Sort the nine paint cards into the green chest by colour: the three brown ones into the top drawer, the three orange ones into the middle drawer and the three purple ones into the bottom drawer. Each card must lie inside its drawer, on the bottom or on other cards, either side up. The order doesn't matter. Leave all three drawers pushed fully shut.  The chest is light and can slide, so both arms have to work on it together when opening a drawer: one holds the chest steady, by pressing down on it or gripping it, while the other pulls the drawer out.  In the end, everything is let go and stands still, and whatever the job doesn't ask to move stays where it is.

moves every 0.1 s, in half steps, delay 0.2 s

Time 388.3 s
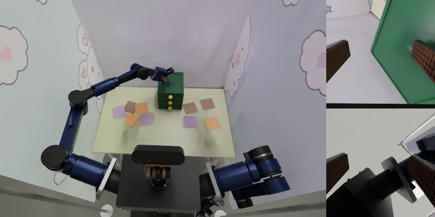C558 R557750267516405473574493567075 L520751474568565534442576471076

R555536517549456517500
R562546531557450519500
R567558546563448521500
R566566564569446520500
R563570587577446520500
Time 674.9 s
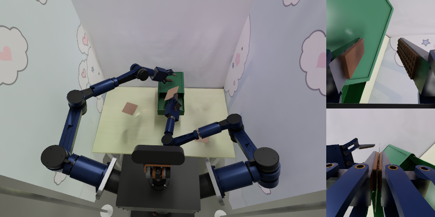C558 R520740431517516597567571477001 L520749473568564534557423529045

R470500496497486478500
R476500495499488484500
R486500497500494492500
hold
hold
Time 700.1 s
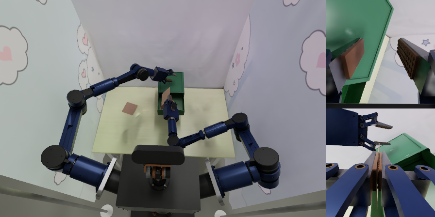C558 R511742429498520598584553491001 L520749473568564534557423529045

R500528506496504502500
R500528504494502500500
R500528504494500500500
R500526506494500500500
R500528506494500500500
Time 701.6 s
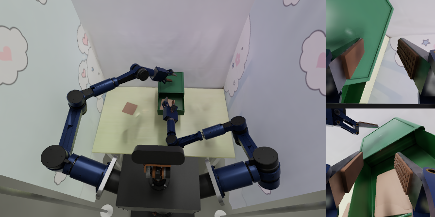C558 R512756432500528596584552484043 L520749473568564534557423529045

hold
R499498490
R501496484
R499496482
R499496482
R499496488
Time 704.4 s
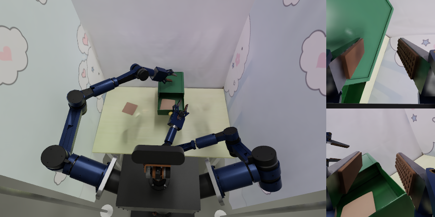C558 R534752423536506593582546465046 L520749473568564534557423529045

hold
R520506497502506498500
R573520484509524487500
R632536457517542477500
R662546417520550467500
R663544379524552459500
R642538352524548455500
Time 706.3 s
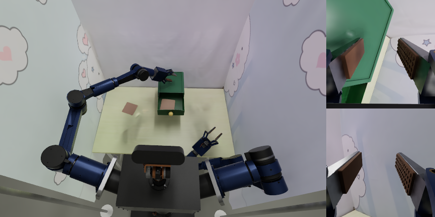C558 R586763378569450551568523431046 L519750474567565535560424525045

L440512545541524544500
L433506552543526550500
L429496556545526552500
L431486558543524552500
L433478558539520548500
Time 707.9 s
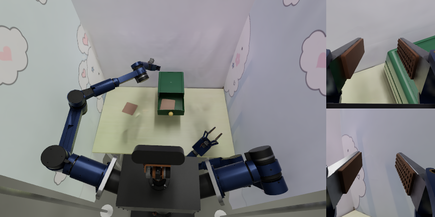C558 R586763378569449551568523431046 L487748498526572565592501462045

L366690437488502571500
L347690418486504581500
L345664407488506581500
L356630400490506577500
L385592406494508566500
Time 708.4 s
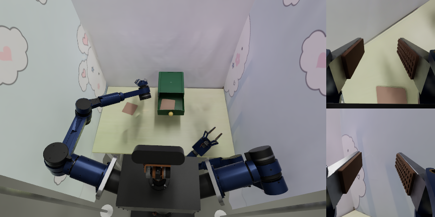C558 R586763378569450551568523431046 L454789483480579558575551458045

L422556424495506548500
L457530452495502526500
L489512483498502508500
L500504498
hold
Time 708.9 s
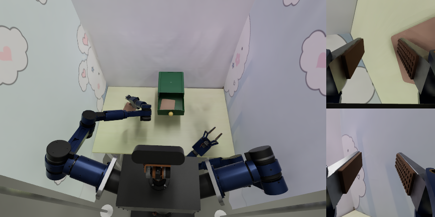C558 R586763378569449551568523431046 L431806465449565556543576452045

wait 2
L498512500
L500524500
L500520498
L500514498
L500514500
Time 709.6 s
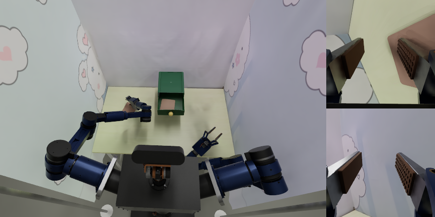C558 R586763378569450551568523431046 L431809465449565557543576451045

L500514500
L500514498
L500510500
L502506500
L501504488
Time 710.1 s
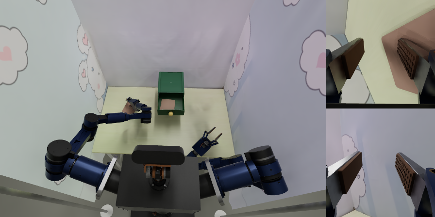C558 R586763378569450551568523431046 L431813465449565557543576451045

L499502476500498500500
L498500472
L498500472
L499502484
L499502484500496500500
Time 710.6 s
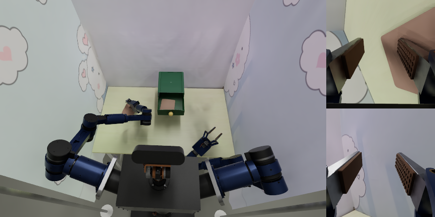C558 R586763378569450551568523431046 L430813460448564556543577452045

L499500476
L501500474500496500500
L498502472500494500500
L499502484
L501500484500498500500
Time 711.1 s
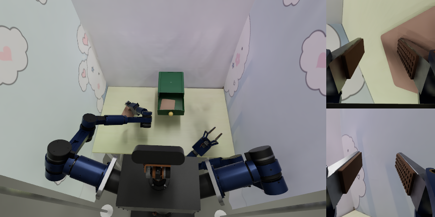C558 R586763378569450551568523431046 L429813454446564555544577454045

L501500474500496500500
L498502472500494500500
L498502472
L501500484
L499500484500496500500
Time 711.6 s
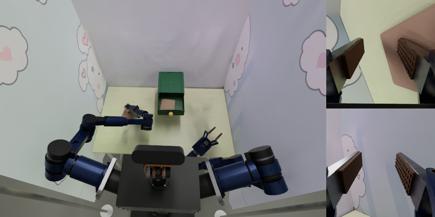C558 R586763378569449551568523431046 L429813448443563553546577456045

L499502476
L500502472500498500500
L500500472500496500500
L501502484
L499502484498498498500
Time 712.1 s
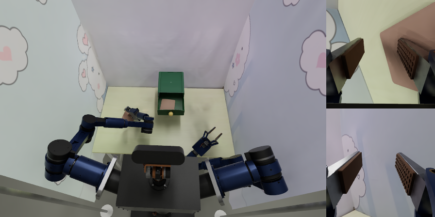C558 R586763378569449551568523431046 L429813442442563551547577458045

L499500474500496498500
L498500472500494500500
L500502472
L501500486
L499500484500496500500
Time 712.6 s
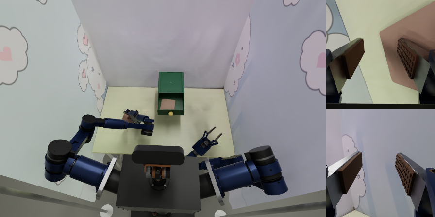C558 R586763378569450551568523431046 L428813436440564549549577459045

L499500474500494500500
L500502472500496500500
L500502472500496500500
L499500484
L499500484500498500500
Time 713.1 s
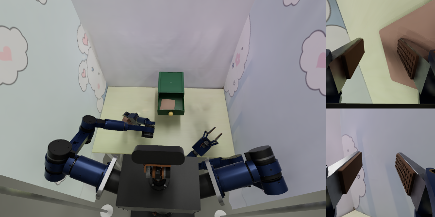C558 R586763378569449551568523431046 L428813430438563547550577461045

L499500476500496500500
L500502472
L500502472500496500500
L499500484
L501500484
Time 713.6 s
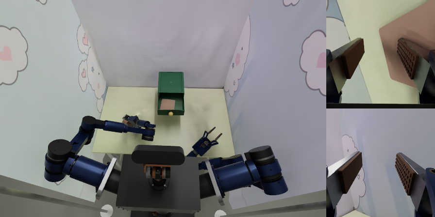C558 R586763378569449551568523431046 L428813424437563545551577463045

L501500476500498498500
L498502472500496498500
L498502472
L499500484
L499500484500496500500
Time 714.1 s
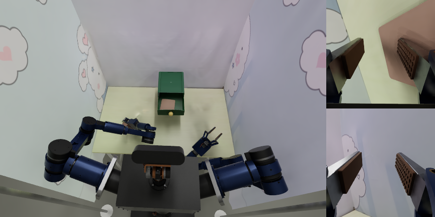C558 R586763378569449551568523431046 L428813418436564543553577464045

L499500476
L500502472500498500500
L500502472500496500500
L501500484
L501500484
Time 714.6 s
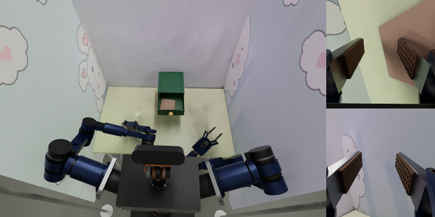C558 R586763378569449551568523431046 L427813412435564542554577466045

L499500476500496500500
L498500472500494500500
L500500472500494500500
L499502484
L499502484498498500500
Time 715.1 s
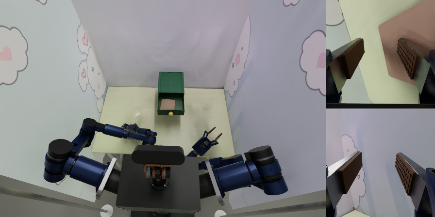C558 R586763378569449551568523431046 L427813406433563539555577468045

L499500476500494500500
L500500472500494500500
L500500472500494500500
L501500484
L501500484500496500500
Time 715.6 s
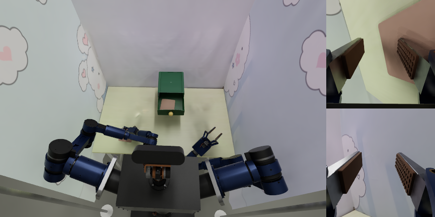C558 R586763378569449551568523431046 L427813400431563536556577470045

L499500474500494500500
L498502472500494498500
L498500472500494500500
L499500484
L501502484500496500500
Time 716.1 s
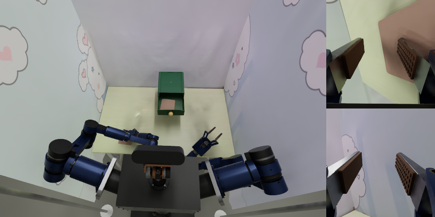C558 R586763378569449551568523431046 L427813393430564532558577473045

L499500474500494498500
L500500472498494498500
L499500474500494500500
L499500484
L501500484498496500500
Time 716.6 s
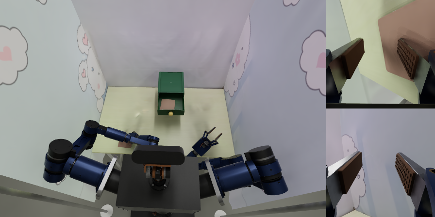C558 R586763378569449551568523431046 L426813387429564528559577476045

L501500480
L499500482500498500500
L499500482500496500500
L499500484
L501500486
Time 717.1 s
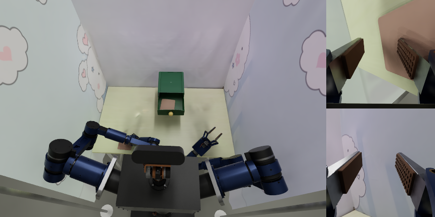C558 R586763378569449551568523431046 L426812382427564526560577478045

L501502488500498500500
L499500490
L499500490
L499500490
L499500490
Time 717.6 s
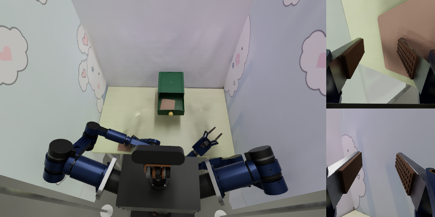C558 R586763378569449551568523431046 L426812379427564525560577479045

L500502492
L500500492
L500500492500498500500
L502500494
L502500496
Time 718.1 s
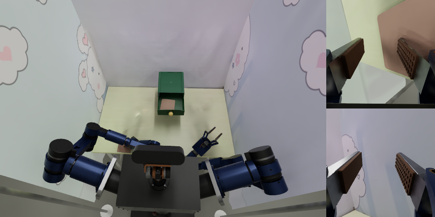C558 R586763378569449551568523431046 L426812377427564525560577479045

L500500496
L500500496
L500500494
L500500494
L500500496
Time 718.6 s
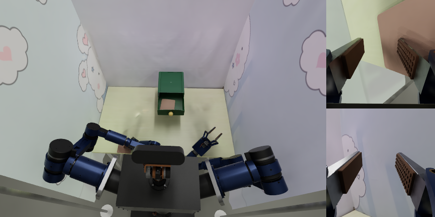C558 R586763378569449551568523431046 L426812376427564524560577479045

L500500496
L500500494
L500500494
L502502496
L500502498
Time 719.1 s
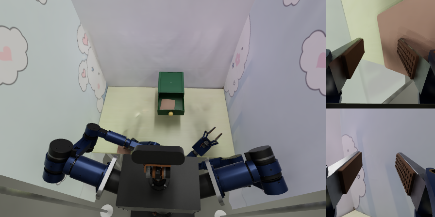C558 R586763378569449551568523431046 L426813374427564524560577479045

L500500498
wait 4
L499500488
L499500478
L501500476
L501500478
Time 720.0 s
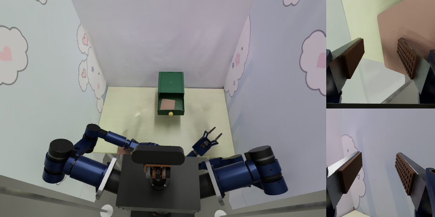C558 R586763378569449551568523431046 L426812372427564524560577480045

L499500482
L499500484
L499502490
L500502496
L500500500
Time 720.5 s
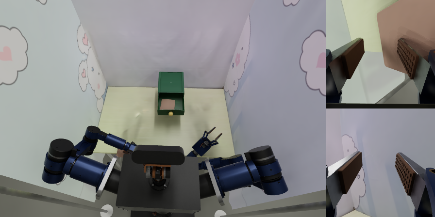C558 R586763378569449551568523431046 L426813367427564524560577479045

L502496500
L502492500
L500484500
L500476500
L500472502
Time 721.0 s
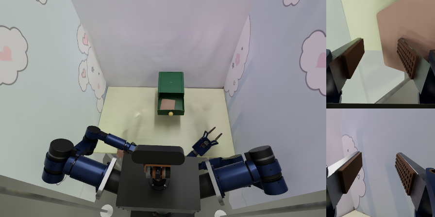C558 R586763378569449551568523431046 L426812366427564524561577479045

L500472502
L500480502
L500492502
hold
hold
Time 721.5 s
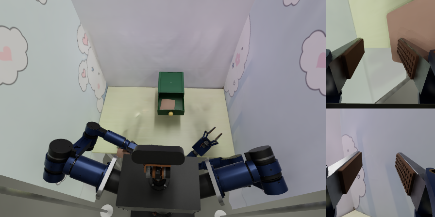C558 R586763378569449551568523431046 L426806366427564524561577479045

hold
L504500500500498500500
L512504497502494502500
L524508495502492506500
L534508492500490508500
L541508488500488506500
L545508483502486508500
